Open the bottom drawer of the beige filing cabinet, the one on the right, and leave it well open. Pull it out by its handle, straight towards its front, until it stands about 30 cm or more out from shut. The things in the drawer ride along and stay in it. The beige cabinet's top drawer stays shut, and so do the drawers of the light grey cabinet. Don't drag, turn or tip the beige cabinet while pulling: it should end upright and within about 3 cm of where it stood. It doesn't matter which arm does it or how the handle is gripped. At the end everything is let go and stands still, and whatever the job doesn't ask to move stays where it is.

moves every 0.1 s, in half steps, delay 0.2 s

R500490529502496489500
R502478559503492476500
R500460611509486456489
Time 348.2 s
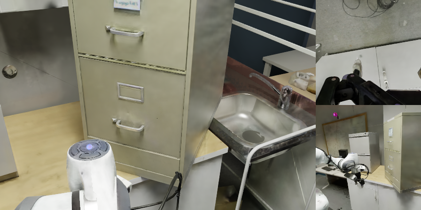C530 R470675367499599510403501475087e494578248

R501446654510482440489
R500442681511482430484
R499442694508482427492
R500444700507482428487
R501442702507484428493
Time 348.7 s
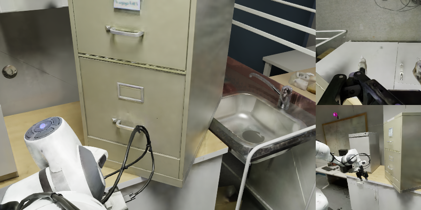C530 R470666386526594520412532465071e488573262

R501438702509484428487
R500434703512484429492
R497432702512484429487
R496432701513484431493
R492438681512486436490
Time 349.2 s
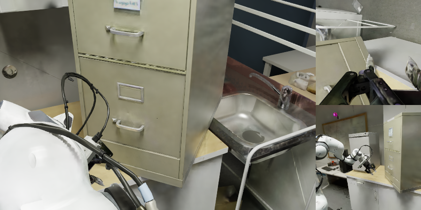C530 R471654420563571533443570458052e478573293

R490444664512486443495
R489454626509490456494
R493460597505492465500
R497468560503496476500
R499472534502500484500
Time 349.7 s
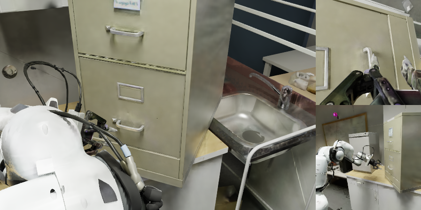C530 R470645449579541545477589460040e472582317

R500476517500500490500
R500478507500500493500
R501480504
R502482503
R501486502
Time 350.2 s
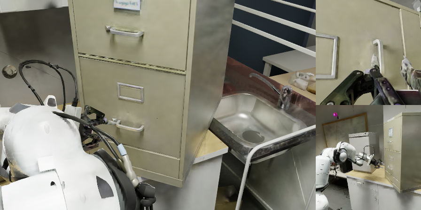C530 R470644455581536547483590460039e470585322

R501492502
hold
hold
hold
hold
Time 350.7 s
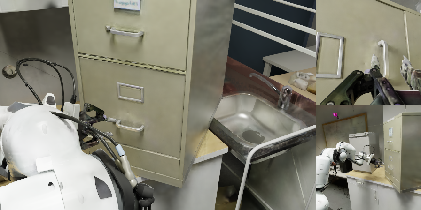C530 R470641455582534547485591460039e469585322

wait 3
R517516518
R534530532
R544540543
R541542550
R535536549
R526528543502498506500
R520522537502498506500
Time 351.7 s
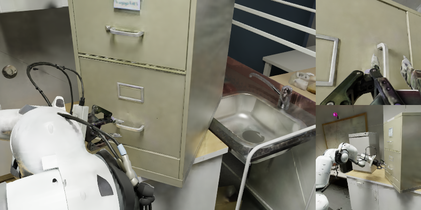C530 R476646459583533545486591460039e470588325

R514518532502496506500
R512516528502496506500
R512514525502496506500
R510512522502496506500
R508512519502496506500
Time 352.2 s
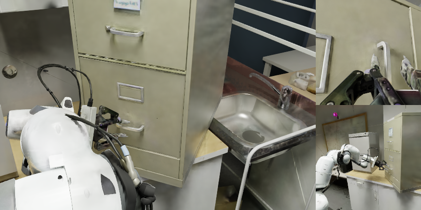C530 R480649464583533545486591460039e470590329

R507512517501496504500
R506510515501496504460
R504510517501496504460
R502508513502496506464
R500506510502496506473
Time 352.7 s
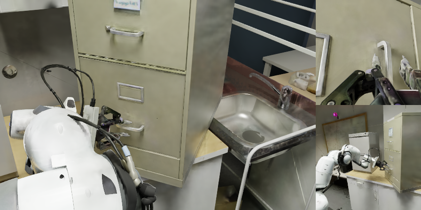C530 R481650465583533545486591460031e470591330

R501506509501496504483
R500506507501496504488
R500506507501496504488
R500506507501496504488
R500506507501496504490
R500506507501496504490
R500506507501496504490
R500506507501496504490
R500506507501496504490
R500506507501496504490
R500506507501496504490
R500506507501496504490
R500506507501496504490
R489506476501496504490
R476506446501496504490
R462506412501496504490
R449506378501496504490
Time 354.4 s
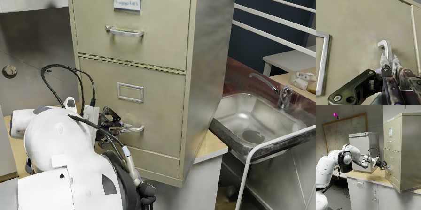C530 R481650466583533545486591460012e470591330

R433506337
R422506309
R413506289
R410506278
R408506275
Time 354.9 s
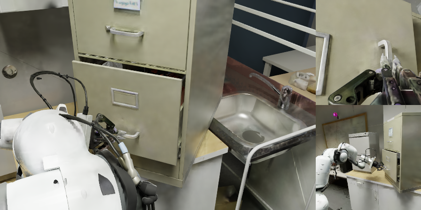C530 R476650454582532547487591461012e471585321

R409506279
R412506284
R414506290499498506490
R416506298499498506490
R419506306500498507490
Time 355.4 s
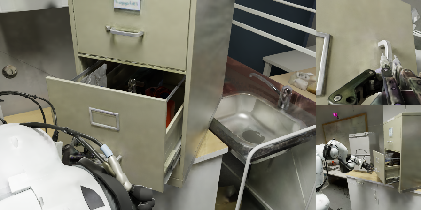C530 R464650424583532546486591461012e471577304

R425504321502498506490
R429504335502498506490
R439504360
R447504379
R466504429
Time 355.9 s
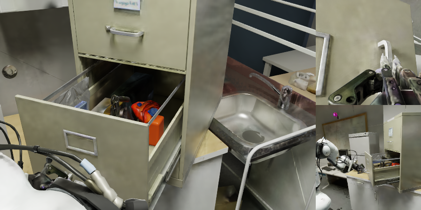C530 R454650398583533545486591460012e472573291

R485504471
R491504487
R492504491
R492504491
R492504491
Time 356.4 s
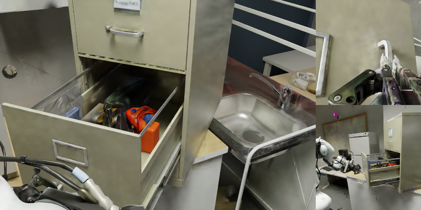C530 R451650390583533546486591460012e472572286

R492504491
R492504491
R492504491
R492504491
R492504491
R492504491
R492504491
R492504491
R492504491
R492504491501498504531
R492502491501498504531
R488500489501498504535
R496492483500502500526
R489478481499504498534
R479468476499504498525
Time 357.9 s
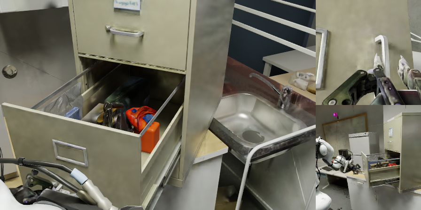C530 R448650390580535548484591460035e472572286

R475460474499506496538
R474456472498506494529
R489466481498508494520
R502478489496508493511
R514488495496508493500
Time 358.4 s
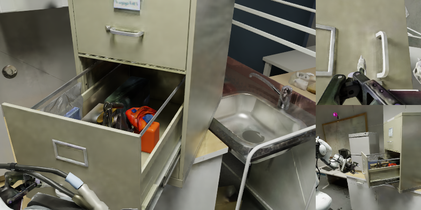C530 R441646386579536550483591462081e472572284

R519492497494508492500
R519494497494508492500
R519494497494508492500
R514496500496506493500
R509498503495504496500
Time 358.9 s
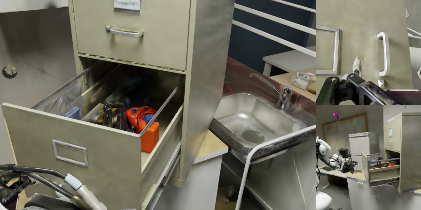C530 R440644385580535549483591462087e472572284

R503502505
R501502504
R499502503
hold
hold
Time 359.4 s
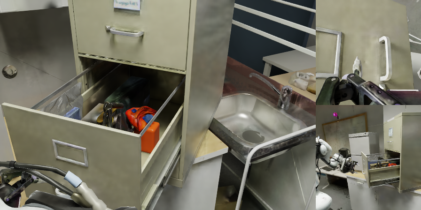C530 R442644385582534546484590460087e471572285

hold
hold
hold
hold
hold
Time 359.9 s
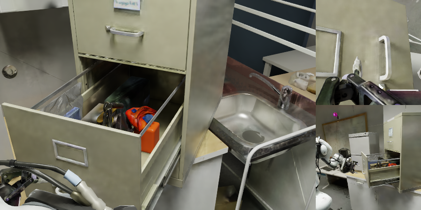C530 R442644385582535546484590460087e471572285

hold
hold
hold
hold
hold
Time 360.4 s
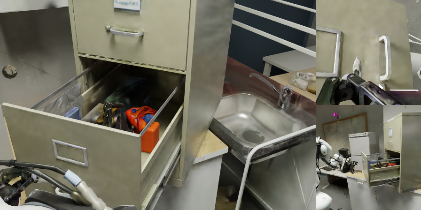C530 R442644385582535546484590460087e471572285

hold
hold
hold
hold
hold
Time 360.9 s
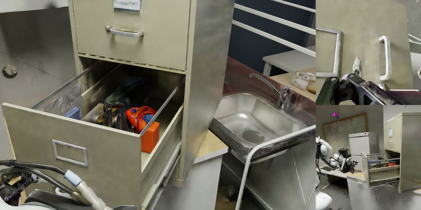C530 R442644385582535546484590460087e471572285

done
